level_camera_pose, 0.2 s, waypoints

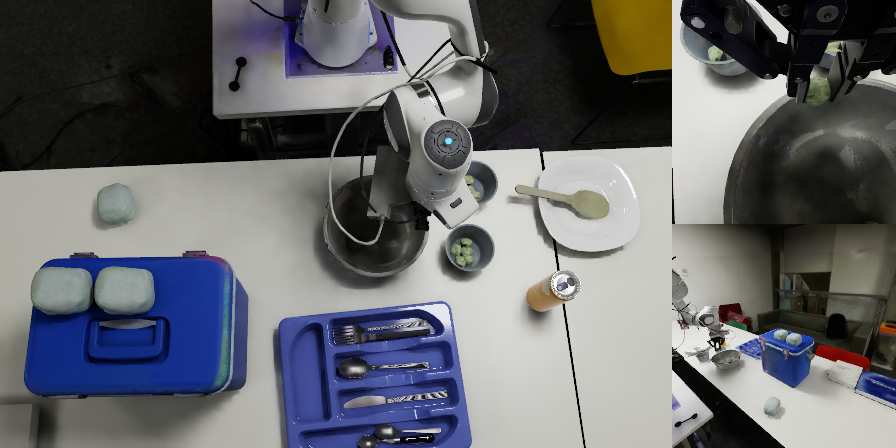R 158 1131 359, 1 100 3, -14 3 -99, 23. Camera 1248, -1 96 28, 100 1 0
R540783340501600503486503401023

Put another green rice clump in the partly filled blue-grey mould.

R549781346500600500502500400023
